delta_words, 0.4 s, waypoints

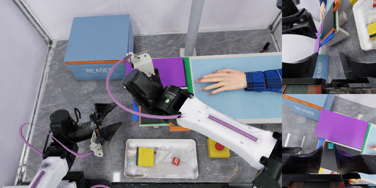R -47 638 327, -23 63 74, 95 -1 30, 43. L -154 691 257, 93 15 32, 5 84 -53, 79. Camera 835, -9 89 44, 100 10 0

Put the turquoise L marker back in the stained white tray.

R right 2 up 9 away 6 tipaway 2 cw 2 tipleft 1 close 1 L right 1 up 8 away 118 tipaway 28 cw 4 tipleft 1 open 1
